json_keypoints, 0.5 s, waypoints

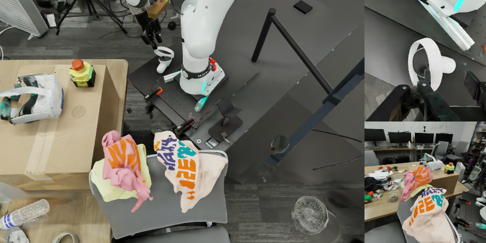R 39 -220 143, -7 43 -90, 87 47 16, 45. Camera 524 535 1093, -29 -35 -89, -76 65 0
{"arm": {"points": [47.6, -271.6, 251.0, 11.0, -234.7, 138.1, 67.5, -204.5, 148.3]}}

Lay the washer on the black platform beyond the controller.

{"arm": {"points": [117.2, -186.6, 252.6, 57.6, -171.6, 144.6, 98.4, -121.7, 148.4]}}
